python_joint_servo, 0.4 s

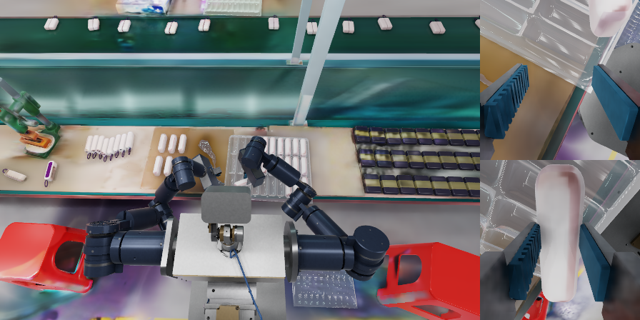R joints 155 -118 42 62 44 -114 -48, 370 -43 101, -6 13 -99, -89 -46 0, 26. L joints -114 -107 147 -119 -15 119 -5, 359 83 124, 18 -39 -90, -90 -43 0, 46. Camera -129 -46 1243, 47 3 -88, 3 -100 -2
right.servo_j([2.702, -2.064, 0.741, 1.075, 0.774, -1.984, -0.846])
right.gripper.move(0.026)
left.servo_j([-1.986, -1.871, 2.564, -2.074, -0.258, 2.078, -0.095])
left.gripper.move(0.046)

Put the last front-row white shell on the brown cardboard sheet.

right.servo_j([2.722, -2.111, 0.714, 1.013, 0.791, -1.912, -0.659])
right.gripper.move(0.006)
left.servo_j([-2.039, -1.905, 2.581, -1.988, -0.347, 2.033, -0.069])
